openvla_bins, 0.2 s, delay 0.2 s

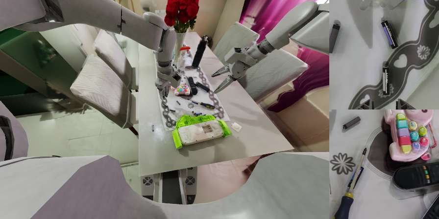R 314 -163 583, -34 34 88, 11 -91 40, 119. L 0 -87 629, 1 53 85, -63 66 -40, 22. Base. Head 0 58. Camera 588, -1 -52 -85

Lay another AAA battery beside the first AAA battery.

128 128 128 128 128 128 252 126 140 147 128 127 127 50 128 128 128 128 128
